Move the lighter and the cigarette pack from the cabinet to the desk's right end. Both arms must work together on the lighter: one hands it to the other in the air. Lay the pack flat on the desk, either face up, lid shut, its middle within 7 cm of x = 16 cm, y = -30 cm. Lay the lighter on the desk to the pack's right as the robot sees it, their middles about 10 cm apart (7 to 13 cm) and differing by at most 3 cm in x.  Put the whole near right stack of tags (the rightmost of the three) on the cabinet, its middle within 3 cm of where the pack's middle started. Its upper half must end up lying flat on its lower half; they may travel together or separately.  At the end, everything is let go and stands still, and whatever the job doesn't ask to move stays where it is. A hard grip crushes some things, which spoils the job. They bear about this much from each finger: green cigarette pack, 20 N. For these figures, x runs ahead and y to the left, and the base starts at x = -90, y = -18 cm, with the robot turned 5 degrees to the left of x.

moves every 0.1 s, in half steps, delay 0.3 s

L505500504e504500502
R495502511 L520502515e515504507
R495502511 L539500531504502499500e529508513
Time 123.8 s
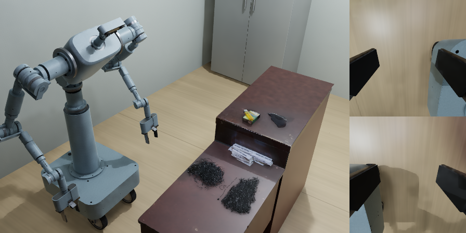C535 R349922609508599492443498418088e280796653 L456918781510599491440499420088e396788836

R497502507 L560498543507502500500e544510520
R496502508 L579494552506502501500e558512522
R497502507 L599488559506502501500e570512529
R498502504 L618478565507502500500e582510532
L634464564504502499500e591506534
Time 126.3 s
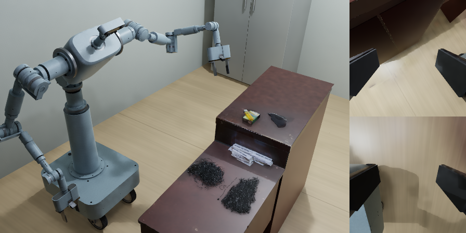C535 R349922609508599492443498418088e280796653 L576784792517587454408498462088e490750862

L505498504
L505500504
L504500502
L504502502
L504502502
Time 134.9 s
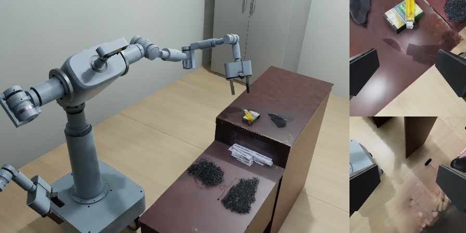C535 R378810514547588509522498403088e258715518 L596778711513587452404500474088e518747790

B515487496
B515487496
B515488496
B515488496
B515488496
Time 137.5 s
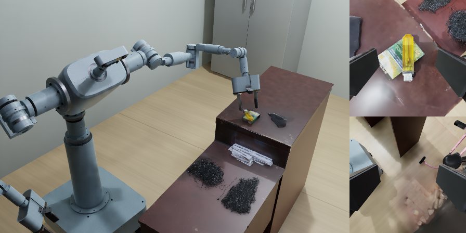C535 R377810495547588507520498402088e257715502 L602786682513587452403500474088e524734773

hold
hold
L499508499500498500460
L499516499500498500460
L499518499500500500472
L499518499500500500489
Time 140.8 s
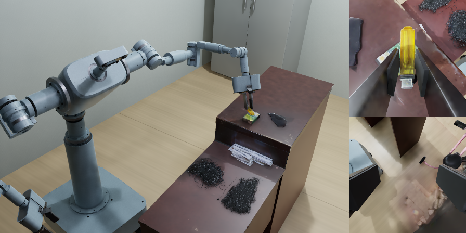C535 R377810495547588507520498402088e257715502 L603782681513587453403502475023e527726772

L511452438512524492500e546404453
L505454417513526491500e550402436
L498456391512530489500e552400418
L485462370512534492500e550404398
L468474348510538493500e550412376
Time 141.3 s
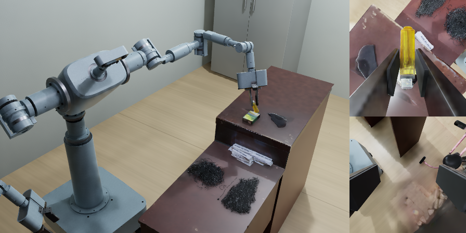C535 R377810495547588507520498402088e257715502 L607770667512590459401511495023e537705760

L446492330507540496500e545426362
L422506316507542499500e539440346
L396524308507544502500e531456334
L372538308504544504500e520474328
L349552316502544509500e508492330
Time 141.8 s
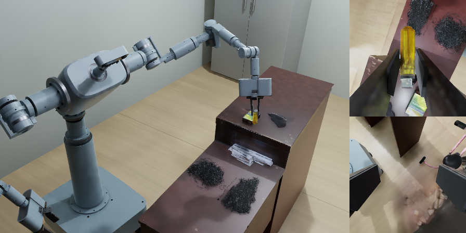C535 R377810495547588507520498402088e257715502 L593764619501593462407515535023e549684724

L330560328504544510500e497506333
L316564345501540513500e486518342
L310564365499538514500e478526357
L314560391499534514500e471532370
L323554412498530515500e468534391
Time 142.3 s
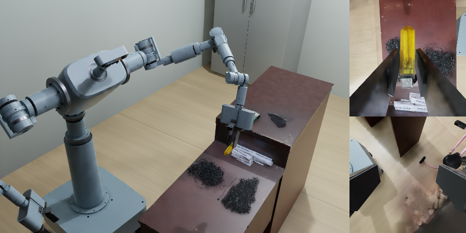C535 R377810495547588507520498402088e257715503 L554776576480592466425508565023e551681686

L342546433499526514500e467534408
L370536453499518511500e471528426
L404524469500514508500e477520451
L444514483500508506500e487514471
L480506493e496506490
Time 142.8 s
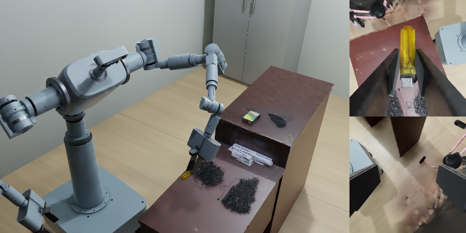C535 R376810495547588507519498402088e257715503 L510789553460588472444500583023e544688658

hold
hold
hold
hold
R500498494e499502501
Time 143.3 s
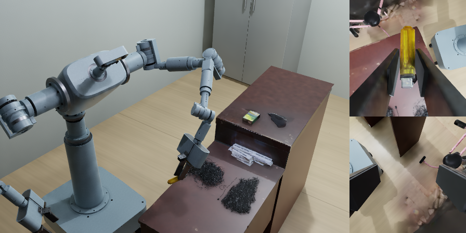C535 R376810495547588507519498402088e257714502 L503790551457586474447499584023e541690653

R501494480497502503500e506490492
R504486463494502505500e519466477
R509478448493500507500e533446465
R514476441494498508500e544434454
R530462429490498507500e560422447
R548456428488498508500e577414442
R569450434488494508500e599412439
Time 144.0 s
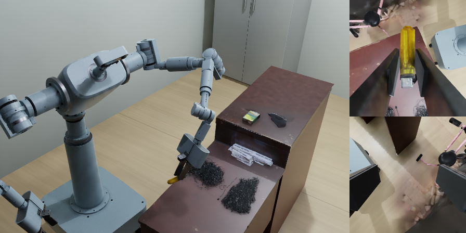C535 R378805483542591503519494402088e267702494 L502790551457586474447499585023e541690652

R593446444491492505500e616412443
R615446460493492504500e634416448
R638450482491488502500e649424455
R658454509494486500500e663436464
R671462541499484499500e672446477
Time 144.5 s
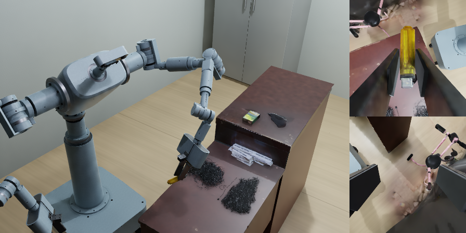C535 R399792468538592496523487404088e292683482 L502790551457586474447499585023e541690652

R678472570500482497500e677462489
R681480600503482497500e678476502
R673488626507482496500e673488514
R662496647510482496500e663500527
R645502660513482496500e653510536
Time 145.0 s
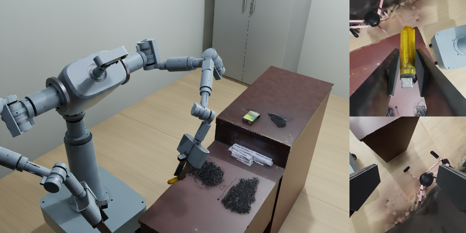C535 R450781485541591502537485408088e339670478 L503790551457586474447499585023e541690652

R623504667513482496500e634514543
R599506659514486498500e616518543
R579506645514488498500e596520542
R557506621510490499500e575518537
R537504591507492499500e553514528
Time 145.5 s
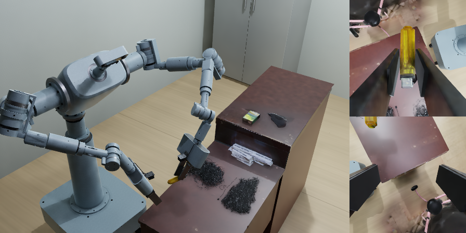C535 R483781523543588518549494413088e373671485 L503790551457586474446499584023e541691653

R522502553506496500500e529510517
R506502519e511504506
hold
hold
hold
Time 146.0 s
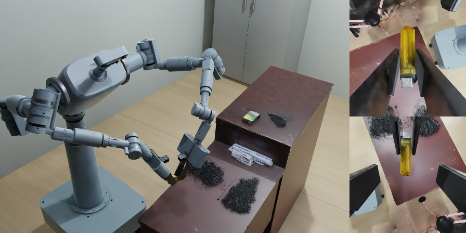C535 R492782543542587526554499416088e387674492 L503790551457586474446499584023e541691653

hold
R503506503500500500460
R505512506499500499460
R504512504500500500470
R504512504500500500488
R504512504500500500495
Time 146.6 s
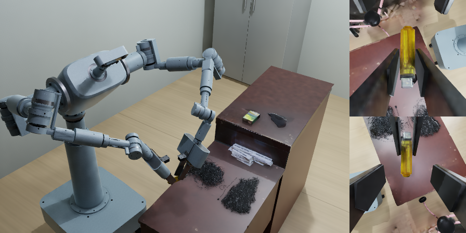C535 R493782544543586526554499416052e388675492 L503790551457586474446499584023e541691653

R503512506
R504510504
R501504501
R501504501
R503508503
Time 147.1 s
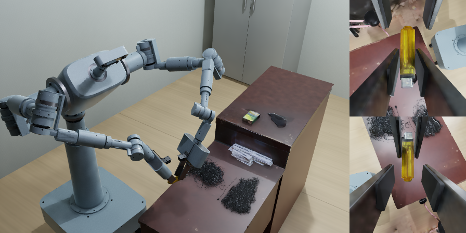C535 R494785545542586527554500416041e390677493 L503790551457586474446499584023e541691653

R503508503
R501506501
R501506501
R501506501
R501504501
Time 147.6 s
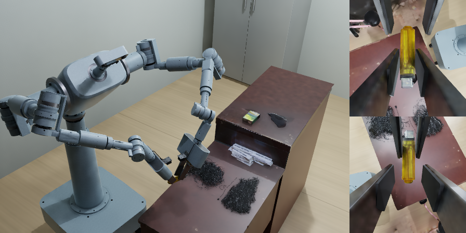C535 R495787546542586527554500416041e391678493 L503790551457586474446499584023e541691653

hold
R501504501
R500504503
R501504501
R501504501
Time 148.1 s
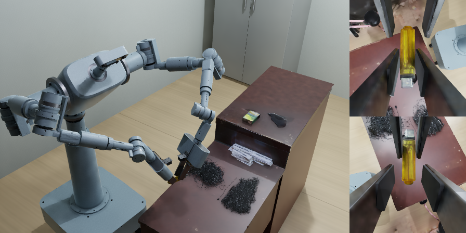C535 R495788546542586527554500416041e392678493 L503790551457586474446499584023e541691653

R501506501
R501506501
R501504501
R501504501
R501504501
